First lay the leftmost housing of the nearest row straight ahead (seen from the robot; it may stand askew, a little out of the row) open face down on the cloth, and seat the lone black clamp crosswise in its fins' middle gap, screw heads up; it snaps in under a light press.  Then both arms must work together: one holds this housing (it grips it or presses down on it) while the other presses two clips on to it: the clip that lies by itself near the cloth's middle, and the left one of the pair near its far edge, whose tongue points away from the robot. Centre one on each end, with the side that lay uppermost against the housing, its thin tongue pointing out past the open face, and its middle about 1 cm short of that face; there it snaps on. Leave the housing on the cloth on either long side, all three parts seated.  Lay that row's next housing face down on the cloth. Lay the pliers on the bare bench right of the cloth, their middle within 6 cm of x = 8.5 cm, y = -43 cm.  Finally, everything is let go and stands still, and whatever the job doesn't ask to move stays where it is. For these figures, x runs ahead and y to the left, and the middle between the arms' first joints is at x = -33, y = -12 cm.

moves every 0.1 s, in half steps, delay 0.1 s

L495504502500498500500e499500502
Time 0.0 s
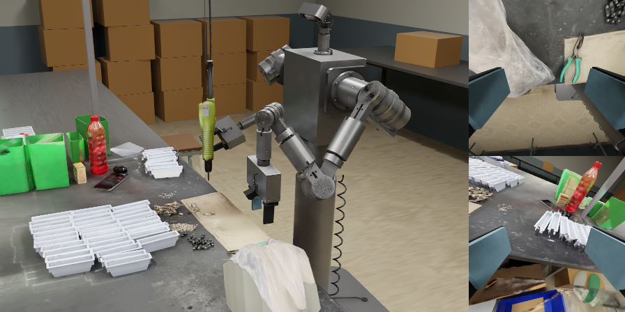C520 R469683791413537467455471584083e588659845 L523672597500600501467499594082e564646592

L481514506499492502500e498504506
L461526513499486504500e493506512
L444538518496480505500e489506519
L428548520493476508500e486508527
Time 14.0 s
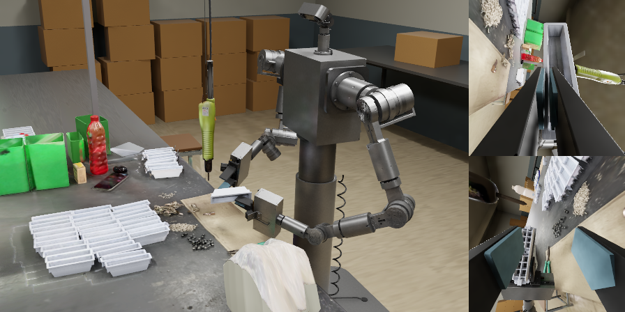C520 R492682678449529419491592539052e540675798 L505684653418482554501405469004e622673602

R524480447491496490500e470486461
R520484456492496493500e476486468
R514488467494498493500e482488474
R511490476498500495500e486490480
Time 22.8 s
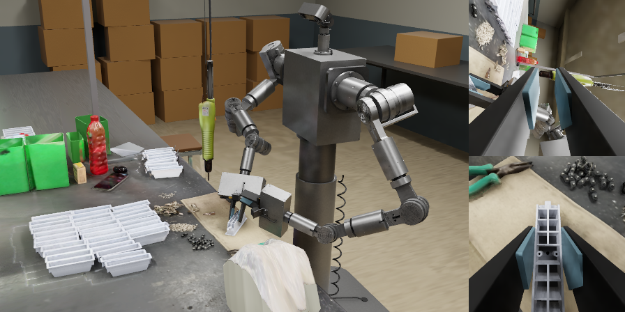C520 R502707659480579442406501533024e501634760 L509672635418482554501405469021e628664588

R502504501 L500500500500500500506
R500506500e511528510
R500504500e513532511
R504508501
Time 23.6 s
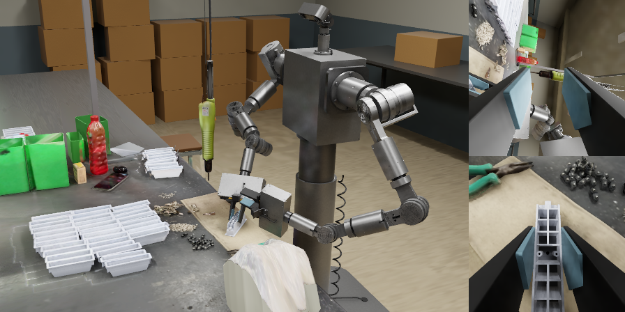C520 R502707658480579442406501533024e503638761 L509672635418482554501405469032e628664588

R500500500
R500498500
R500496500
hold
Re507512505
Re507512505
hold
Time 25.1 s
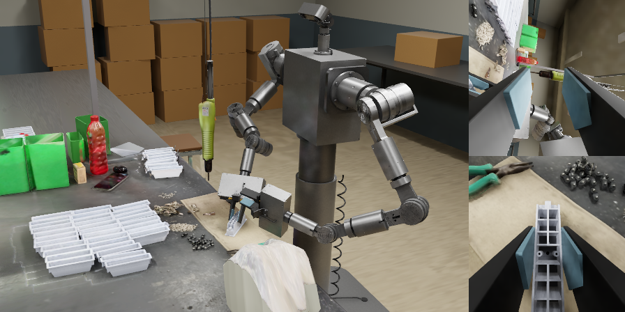C520 R502707658480579442406501533024e504640762 L509672635418482554501405469032e628664588

hold
hold
R500498500
R500496500
R500496500
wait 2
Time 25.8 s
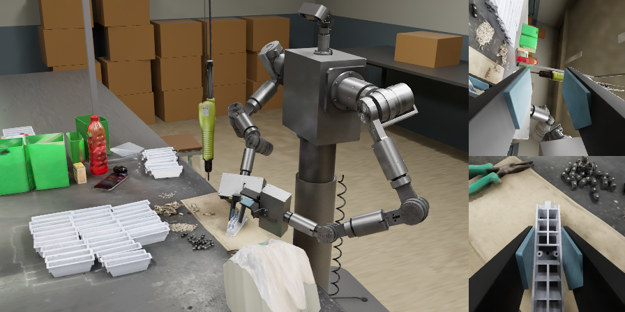C520 R503707659481579442406501533024e504640762 L509672635418482554501405469032e628664588

hold
hold
R500498500500500500519
R500500500500500500519
R500500500500500500508
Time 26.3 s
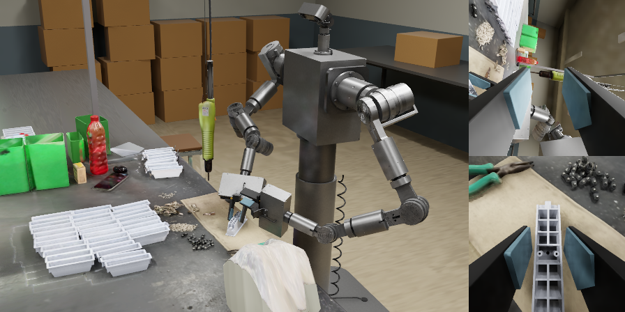C520 R503707659481579442406501533038e504639762 L509672635418482554501405469032e628664588

hold
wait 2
R502482505
R505462510
R504456512
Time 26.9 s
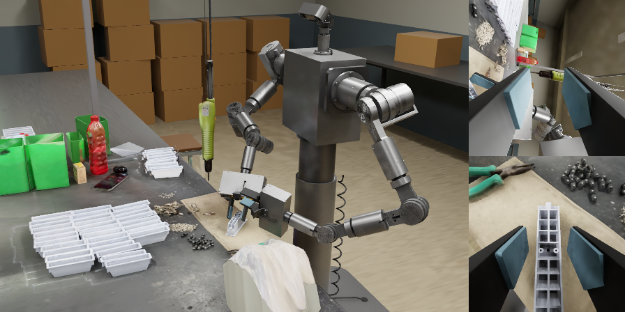C520 R503704660480579442405500533042e503639762 L509672635418482554501405469032e628664588

R502456511
R502476507e497506509
R500494500e504514506
hold
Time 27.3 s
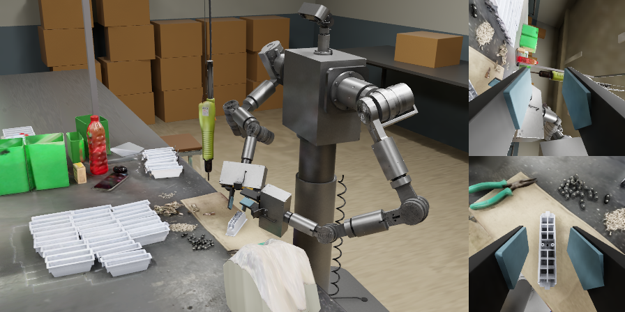C520 R504697661480579442405501533042e500638764 L509672635418482554501405469032e628664588

hold
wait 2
R495502509499504502500e500508506
R479506527499518504500e500520517
R464506544494534504500e503532527
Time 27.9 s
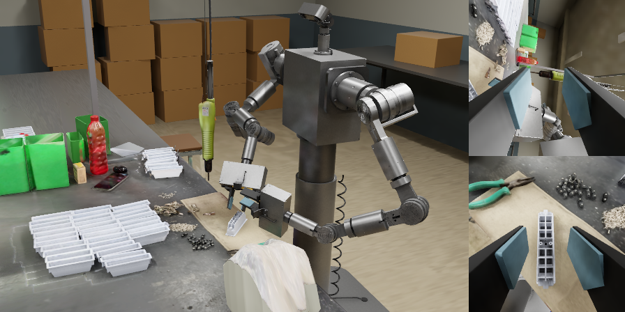C520 R502698663477579443407499536042e500640765 L509672635418482554501405469032e628664588

R456498556489542507500e504540536
R455488558485544507500e506542536
R464484551483538505500e507536533
R479490533489524502500e505522521
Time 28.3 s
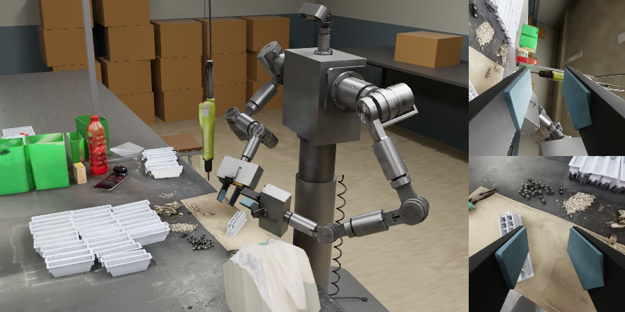C520 R493696675456572446423500564042e501647771 L509672635418482554501405469032e628664588

R493498512496508500500e501508509
hold
hold
hold
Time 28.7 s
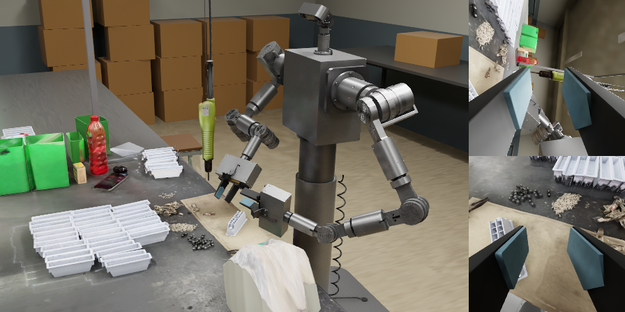C520 R491695678451570447428502569042e502650774 L509672635418482554501405469032e628664588

hold
R488506510499508504500e503506503
R463522537495524513500e513520511
R441534566494536523500e522534521
R442532583487542529500e528540528
R457518582482538532500e530540528
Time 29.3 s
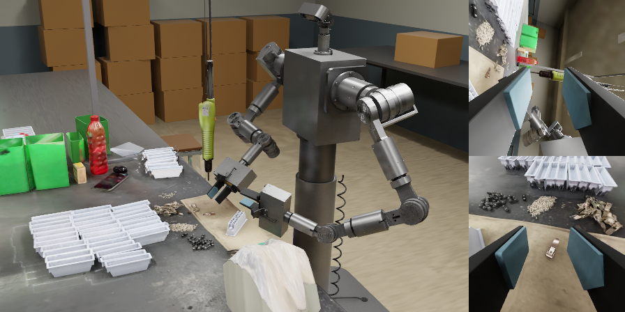C520 R481699688432559456444498583042e505654777 L509672635418482554501405469032e628664588

R478508566481528527500e530534524
R494504540487514517500e520522516
R501504515498504506500e506508507
hold
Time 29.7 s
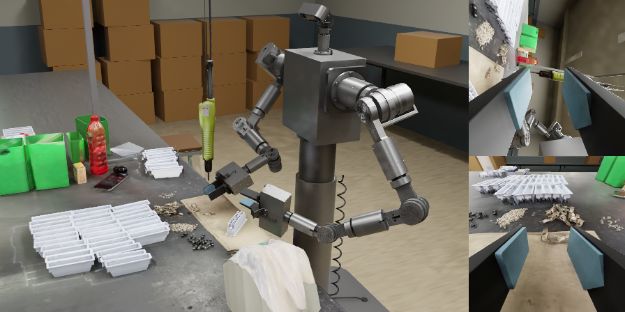C520 R477700700417542463460500592042e510660781 L509672635418482554501405469032e628663588

hold
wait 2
L496492500497500503500e493498495
L482468504491502512500e477492483
L467436507483506522500e455484466
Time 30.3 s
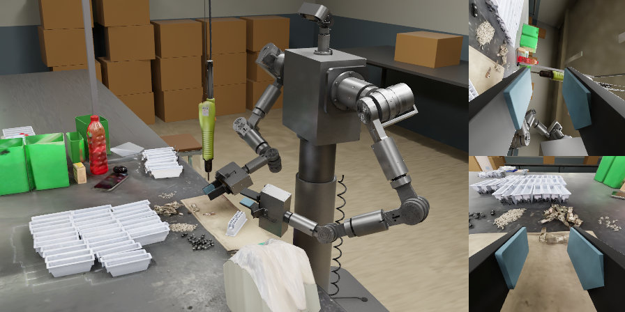C520 R476700700416541464460500592042e510660781 L508671635418481554502404470032e626663586

L459408508474508531500e436470453
L453388510466508539500e425456442
L457374514462508544500e420440438
L465368515460506545500e423424437
